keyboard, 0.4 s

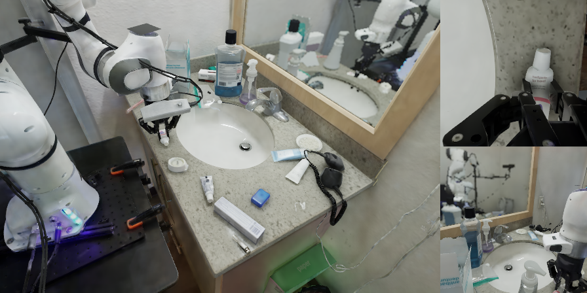R -181 553 622, 0 100 0, -91 0 -41, 25. Camera 570, 2 69 72, 100 -3 0

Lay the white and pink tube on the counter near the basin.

> r3 z23
